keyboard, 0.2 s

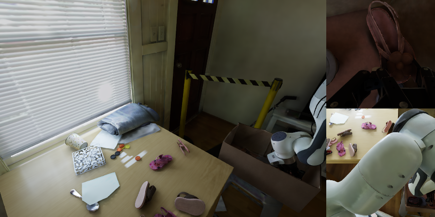R 809 826 601, 53 84 -10, 43 -37 -82, 39. Camera 754, 2 52 85, 100 -3 0

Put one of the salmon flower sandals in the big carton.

> f3 x39
